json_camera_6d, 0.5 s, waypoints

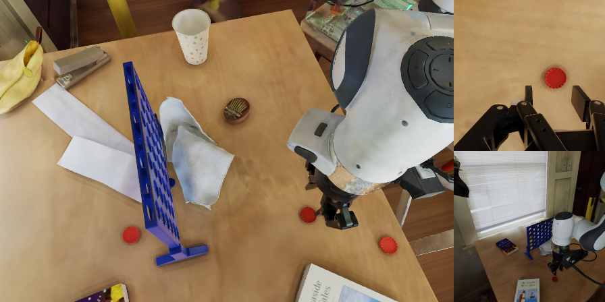R 163 88 534, -1 43 90, 22 88 -41, 47. Camera 587, -1 -44 -90
{"arm": {"position": [0.163, 0.088, 0.534], "rotation": [0.976, -0.194, 0.102, 0.219, 0.884, -0.413], "gripper": 0.047}}

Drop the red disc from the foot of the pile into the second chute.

{"arm": {"position": [0.158, 0.107, 0.543], "rotation": [0.970, -0.222, 0.100, 0.244, 0.870, -0.429], "gripper": 0.047}}
